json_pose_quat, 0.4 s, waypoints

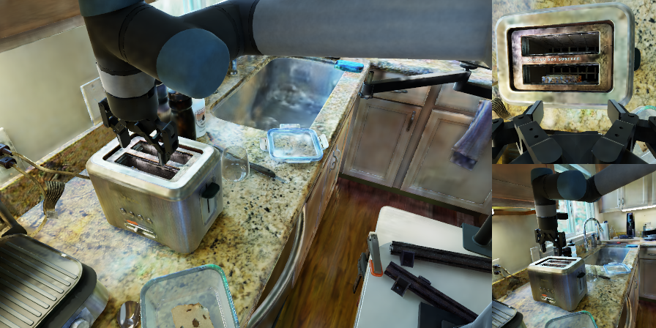R 665 15 266, 18 -14 -97, -98 -4 -17, 78. Camera 279 372 628, 34 -70 -63, -90 -44 0
{"arm": {"position": [0.665, 0.015, 0.266], "rotation": [0.012, -0.711, 0.694, -0.114], "gripper": 0.078}}

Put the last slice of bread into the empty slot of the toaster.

{"arm": {"position": [0.640, 0.036, 0.291], "rotation": [-0.024, -0.706, 0.692, -0.150], "gripper": 0.075}}
